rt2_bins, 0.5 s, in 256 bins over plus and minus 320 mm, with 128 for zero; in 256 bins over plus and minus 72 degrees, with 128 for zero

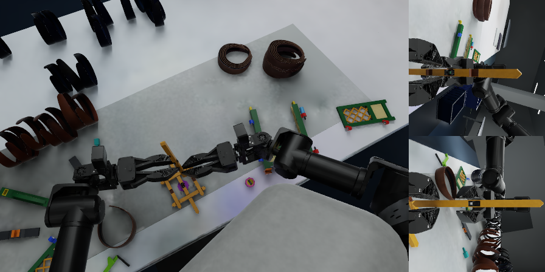R 366 -10 116, 20 97 -16, 95 -23 -22, 12. L 381 12 154, -26 -96 -9, -95 24 22, 20. Camera 165 21 872, 34 -17 -93, -44 -90 0

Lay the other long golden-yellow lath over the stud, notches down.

0 128 128 128 128 128 128 255 130 136 129 128 128 128 192
